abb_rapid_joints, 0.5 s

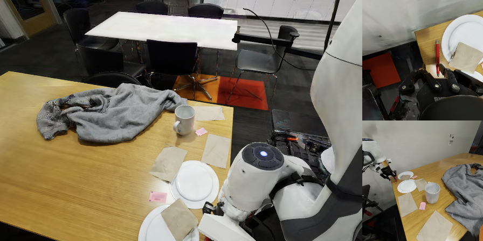R joints 22 34 15 -142 22 184 116, 384 288 36, 5 20 -98, 96 -27 0, 49. Camera 471 431 650, 17 -67 -73, -97 -25 0
MoveAbsJ [21.7,33.6,14.6,-141.9,21.6,183.5,116.2], vmax, fine, tool0;
g_MoveTo 49.3;

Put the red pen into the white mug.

MoveAbsJ [17.6,34.1,15.5,-141.3,20.2,182.3,112.1], vmax, fine, tool0;
g_MoveTo 45.1;
